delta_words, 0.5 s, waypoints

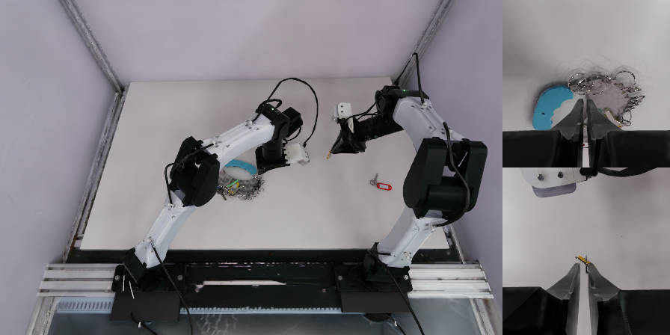R 232 710 465, -79 61 8, 9 -1 100, 3. L 13 802 440, 5 100 -5, 8 -5 -100, 0. Camera 853, -3 87 49, 100 3 0

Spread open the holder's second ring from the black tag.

R close 3 L right 14 up 5 away 6 tipaway 3 ccw 1 tipright 3
